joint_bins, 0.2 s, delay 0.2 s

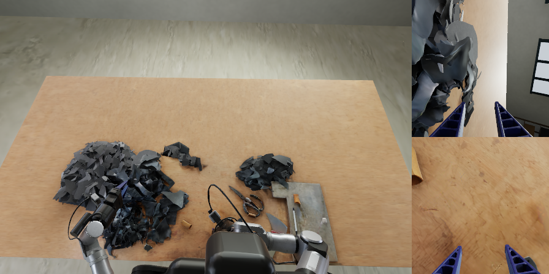R joints -41 -37 70 -124 -22 75 -45, 262 3 67, 32 36 -87, 70 -71 -3, 47. L joints 7 30 36 -92 87 52 59, 416 466 185, 90 -16 -41, 40 -7 91, 33. Camera 64 44 1333, 49 3 -87, 5 -100 0

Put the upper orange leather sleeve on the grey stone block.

121 145 132 141 129 128 123 115 128 128 128 128 128 128 128 84
